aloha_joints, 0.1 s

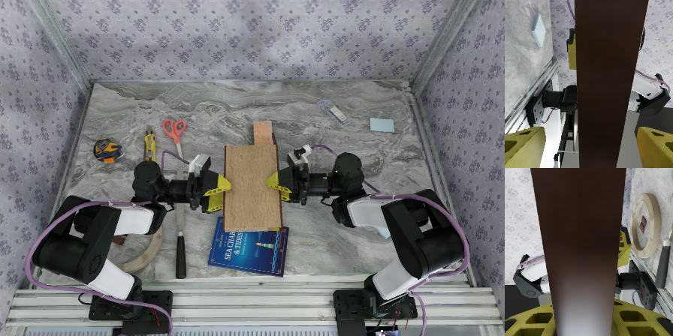R joints 20 92 28 63 -70 91, 245 -42 197, -1 100 -1, -4 -1 -100, 22. L joints -19 90 23 67 75 -94, 228 63 192, -4 -100 -1, 7 -1 100, 60. Camera -144 3 971, 49 0 -87, 0 -100 0
[-0.332, 1.570, 0.406, 1.177, 1.303, -1.646, 0.64, 0.353, 1.601, 0.490, 1.101, -1.219, 1.596, 0.24]

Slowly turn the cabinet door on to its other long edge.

[-0.364, 1.572, 0.446, 1.138, 1.218, -1.615, 0.64, 0.353, 1.601, 0.490, 1.101, -1.217, 1.596, 0.00]
